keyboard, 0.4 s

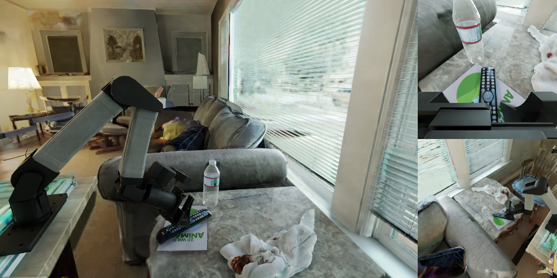R -95 463 594, 57 63 52, 67 1 -75, 65. Camera 504, 0 28 96, 100 0 0

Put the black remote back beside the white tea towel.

> d1 f9 w1 x1
